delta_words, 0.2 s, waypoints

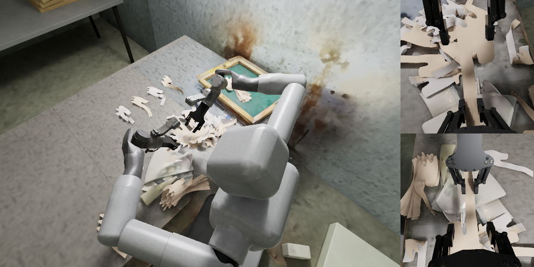R -47 816 571, -54 67 -51, -68 0 73, 51. L -119 865 509, 48 77 42, 66 0 -75, 20. Camera 1023, 0 84 55, 100 0 0

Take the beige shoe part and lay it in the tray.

R left 7 down 8 near 6 open 1 L right 0 close 20
